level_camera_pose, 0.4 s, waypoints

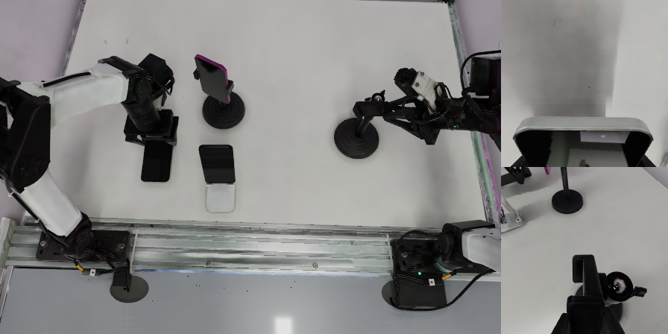R 281 669 385, -69 62 37, 48 0 88, 25. L -227 834 403, 6 100 -8, 100 -7 -5, 71. Camera 886, -1 93 37, 100 1 0
R570667346431562537548500588025 L443709351506600492600493495071

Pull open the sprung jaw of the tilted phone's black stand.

R570667346431561538548499588014 L439712344501598481600499497060
